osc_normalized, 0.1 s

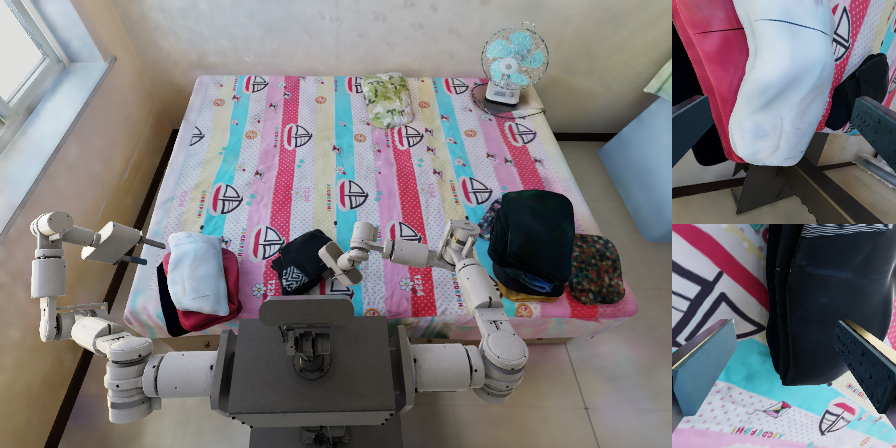R 431 -24 132, 32 30 -90, 66 61 44, 64. L 451 574 251, 20 -52 -83, 27 -78 56, 93. Camera -183 -47 1331, 56 -1 -83, -3 -100 -1

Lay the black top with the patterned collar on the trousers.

[-0.013, -0.065, 0.062, -0.010, 0.000, -0.004, -0.99, 0.000, 0.000, 0.000, 0.000, 0.000, 0.000, -0.99]
